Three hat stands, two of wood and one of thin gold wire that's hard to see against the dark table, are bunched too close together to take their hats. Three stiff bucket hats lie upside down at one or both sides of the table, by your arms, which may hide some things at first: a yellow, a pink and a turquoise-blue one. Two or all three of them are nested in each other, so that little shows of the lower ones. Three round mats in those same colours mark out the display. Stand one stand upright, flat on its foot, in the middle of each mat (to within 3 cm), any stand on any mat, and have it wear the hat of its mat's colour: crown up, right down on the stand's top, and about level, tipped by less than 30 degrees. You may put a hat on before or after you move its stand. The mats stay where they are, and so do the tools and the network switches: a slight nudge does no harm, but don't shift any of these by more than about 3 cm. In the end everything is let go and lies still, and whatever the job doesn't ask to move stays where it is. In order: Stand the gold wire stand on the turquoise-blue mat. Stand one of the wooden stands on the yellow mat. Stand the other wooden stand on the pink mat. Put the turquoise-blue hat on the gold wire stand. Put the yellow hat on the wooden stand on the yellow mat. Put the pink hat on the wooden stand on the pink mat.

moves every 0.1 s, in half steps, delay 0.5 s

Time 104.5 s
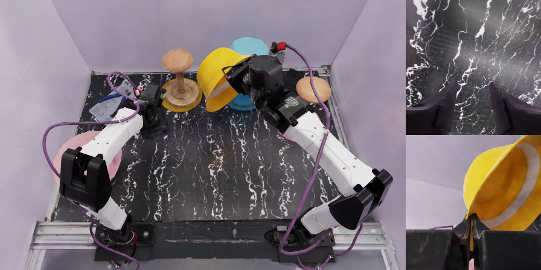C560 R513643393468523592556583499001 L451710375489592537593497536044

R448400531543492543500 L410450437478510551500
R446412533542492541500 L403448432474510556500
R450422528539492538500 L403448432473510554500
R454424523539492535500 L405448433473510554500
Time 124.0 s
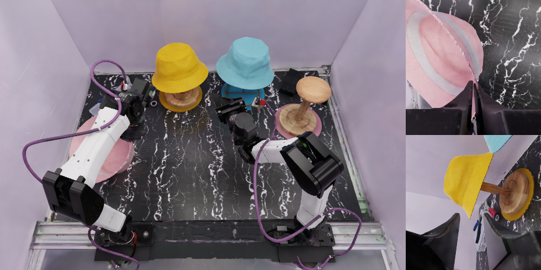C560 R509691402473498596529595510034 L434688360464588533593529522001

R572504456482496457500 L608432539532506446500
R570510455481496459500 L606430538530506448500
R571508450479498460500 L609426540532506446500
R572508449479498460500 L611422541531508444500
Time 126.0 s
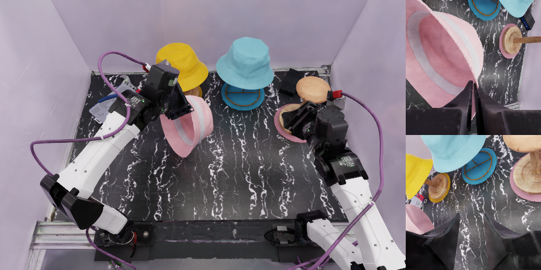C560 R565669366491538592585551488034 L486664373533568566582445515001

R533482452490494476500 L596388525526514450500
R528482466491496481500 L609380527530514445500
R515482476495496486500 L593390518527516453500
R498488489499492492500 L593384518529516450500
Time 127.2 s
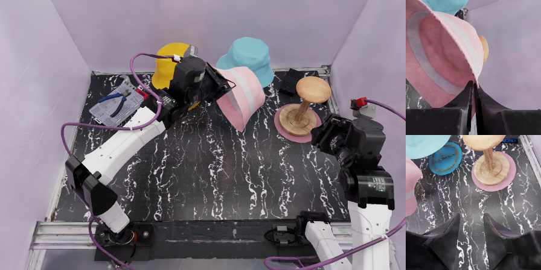C560 R581663350504547588595526482034 L519649384559534573550413501001

L566382504530512452500
L561380505531512451500
L574372507534512443500
L580380506534512443500
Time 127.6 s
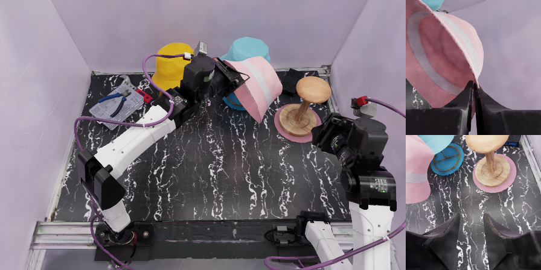C560 R581661350503546589595525484034 L527645387563523574539408496001

L576396501532514446500
L565406495529512450500
L554402494529512450500
L550400492532512449500
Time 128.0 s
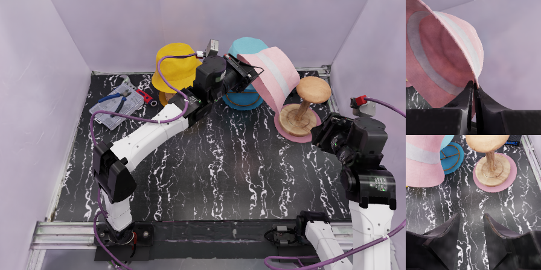C560 R581662350502547588595525484034 L538640391566509575524403490001

L550402489532512449500
L551414488531512451500
L553426484528514451500
L559444481527514453500
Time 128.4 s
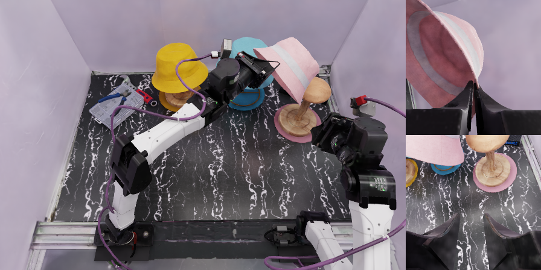C560 R581662350502547588595525484034 L548640394567499574513402486000

L563460479526516454500
L568478475526518454500
L571496470523520455500
L568514465523520458500
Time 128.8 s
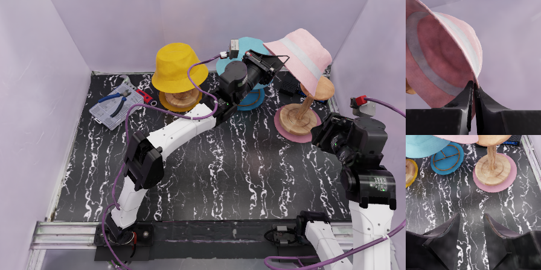C560 R581662350502547588595525484034 L555638398565485574500402481001

L561526463520520463500
L553536462519520467500
L545542461517518473500
L539542464515518479500
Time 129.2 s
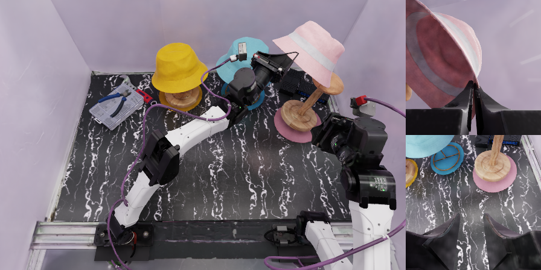C560 R581662350502547588595525484034 L563639402561470573484405474000

L532540466512516487500
L530540470510514493500
L528538471510514497500
L529540474510512500500
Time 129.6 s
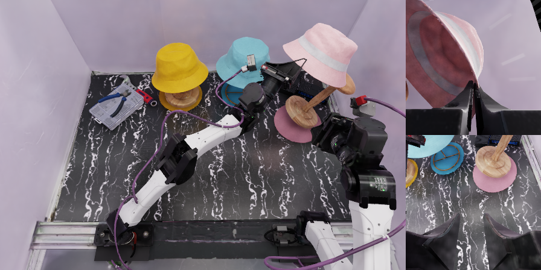C560 R581662350502547588595525484034 L571646402556457570468410470000

L529540474509512501500
L529540474509512504500
L530542475508512506500
L533544475507512508500
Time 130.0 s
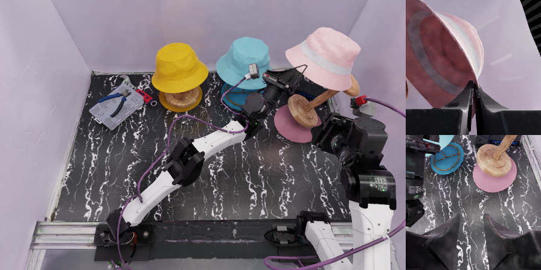C560 R581662350502547588595525484034 L572651401553450568459414469000

L535548476507512508500
L535544476507512508500
L535542476506512509500
L534540478505512511500
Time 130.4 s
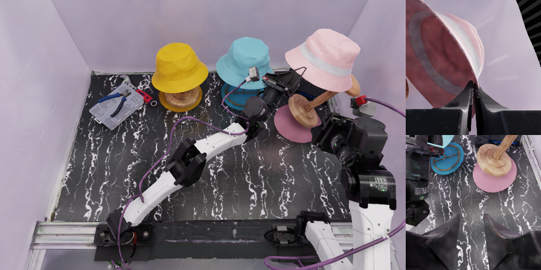C560 R581662350502547588595525484034 L572653401552447567456416468000

L532536476506512512500
L531536478506512512500
L532536476506512512500
L531534478506512512500
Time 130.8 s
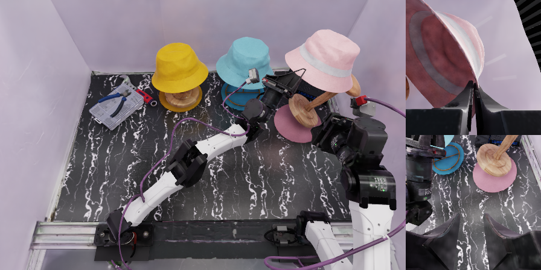C560 R581662350502547588595525484034 L573655401551446567455417468000

L530532480505510511500
L525528486505508511500
L516520495501504508500
L506514505500500507500
L498510516498496506500
